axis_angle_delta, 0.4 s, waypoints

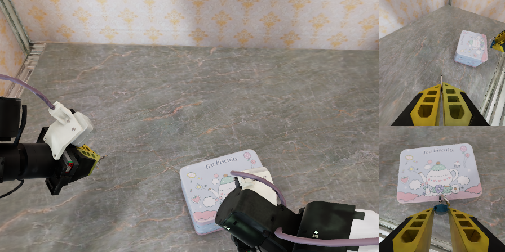R 165 -96 93, 56 20 -80, 29 -96 -4, 23. L 230 193 170, 49 -60 -62, -77 -64 1, 1. Camera -98 -19 697, 62 6 -78, 7 -100 -2

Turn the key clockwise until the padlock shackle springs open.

right position: -0.9 -0.1 -0.3; rotation: -0.14 0.93 0.34 25.9; gripper: 0.0
left position: 0.0 0.0 0.0; gripper: 0.0
